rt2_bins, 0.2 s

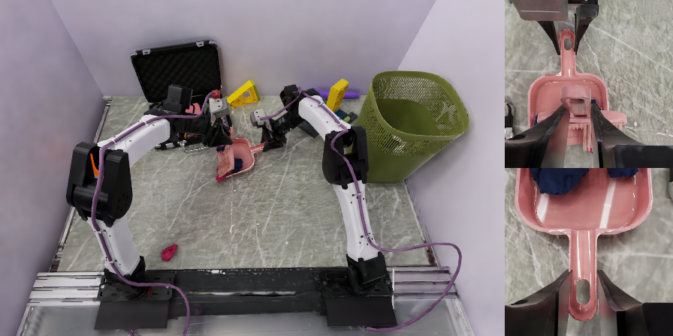R 455 -61 52, -15 74 -66, 97 24 4, 26. L 410 54 159, 15 -90 -42, -98 -18 5, 22. Camera -124 7 858, 52 -3 -86, -2 -100 2

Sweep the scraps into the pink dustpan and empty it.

0 128 128 128 128 128 128 255 125 139 137 127 130 128 255
